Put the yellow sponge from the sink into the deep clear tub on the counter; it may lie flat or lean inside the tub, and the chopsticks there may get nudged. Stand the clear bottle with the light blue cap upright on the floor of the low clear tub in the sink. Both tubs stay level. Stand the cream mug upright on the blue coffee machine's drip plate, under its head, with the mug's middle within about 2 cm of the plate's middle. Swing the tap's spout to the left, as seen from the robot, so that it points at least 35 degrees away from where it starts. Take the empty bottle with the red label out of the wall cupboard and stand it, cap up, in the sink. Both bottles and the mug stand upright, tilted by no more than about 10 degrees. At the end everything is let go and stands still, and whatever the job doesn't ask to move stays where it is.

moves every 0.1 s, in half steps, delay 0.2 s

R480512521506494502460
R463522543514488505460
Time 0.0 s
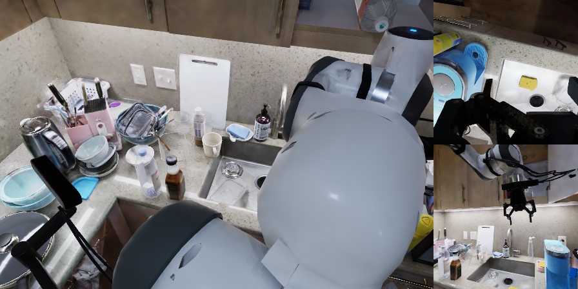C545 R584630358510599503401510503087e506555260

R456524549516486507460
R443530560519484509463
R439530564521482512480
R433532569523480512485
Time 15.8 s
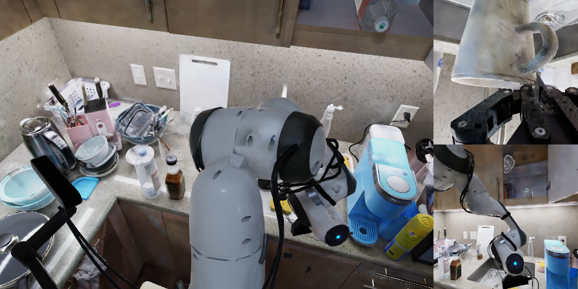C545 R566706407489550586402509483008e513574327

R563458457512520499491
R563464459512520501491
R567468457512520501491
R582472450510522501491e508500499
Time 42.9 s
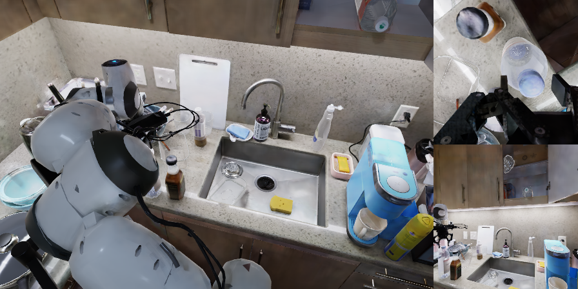C545 R430681423504600499426502433055e452585310

R496512502501498508500
R494508502501498510500
R494508502501498510500
R494508502501498510500
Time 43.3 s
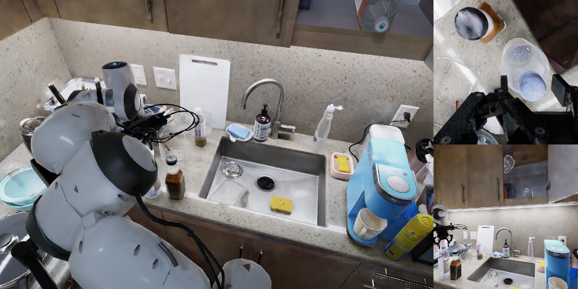C545 R431682423504600499426502433055e452586310

R496506502502498506500
R498506500
R498502498
hold
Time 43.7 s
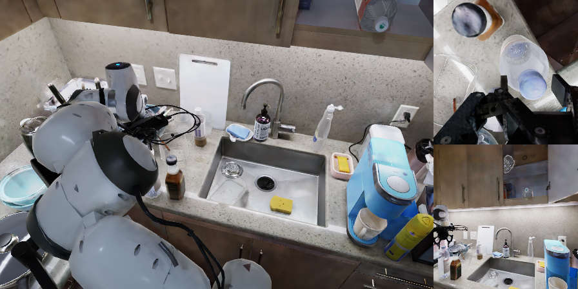C545 R430683424501600499426500433055e452586311

hold
hold
hold
hold
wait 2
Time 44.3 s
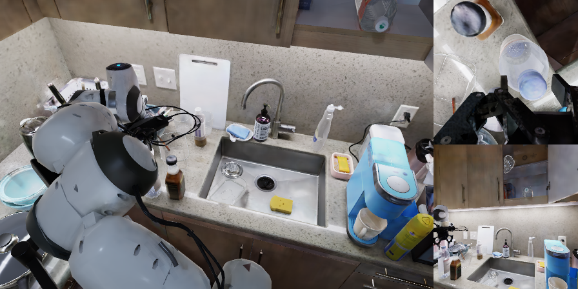C545 R430683424500600499426500432055e452586310

hold
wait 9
R500500498500500500460
R500500498500500500460
R500500500500500500460
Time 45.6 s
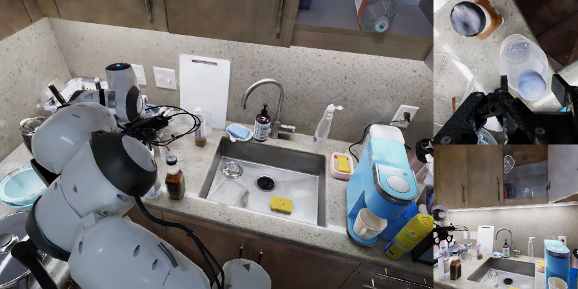C545 R430683424500600500426500432054e452586310

R500498500500500502463
R500498500500500502468
R500498500500500502468
R500498500500500502468
